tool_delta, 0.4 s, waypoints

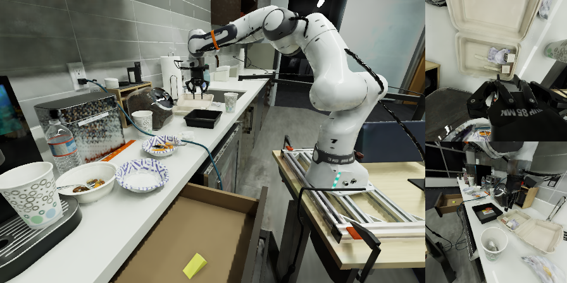R -87 265 1166, 0 100 0, 100 0 -3, 44. Camera 377, 0 43 90, 100 0 0

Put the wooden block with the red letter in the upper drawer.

R501511572499500499501
